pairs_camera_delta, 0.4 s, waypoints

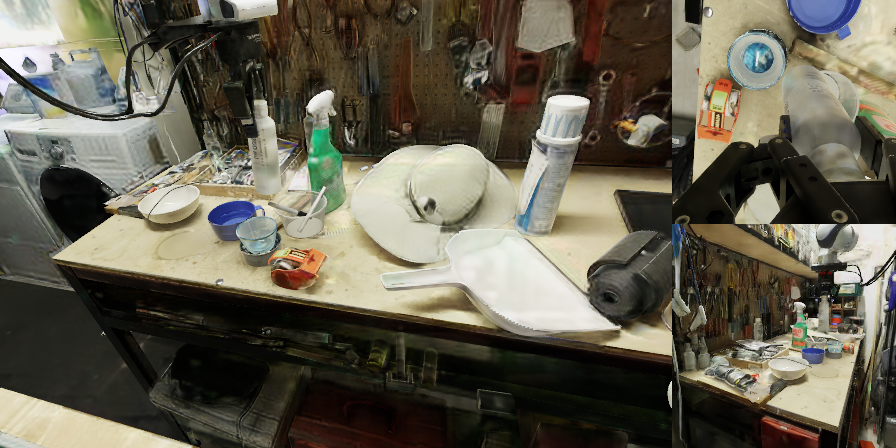R -145 -176 629, 7 81 58, 10 -58 81, 50. Camera 447, -8 -82 -56

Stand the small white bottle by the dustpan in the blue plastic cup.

position x=-75 y=-13 z=+21 rotation rx=-0.9 ry=+8.5 rz=+5.8 grip=-40
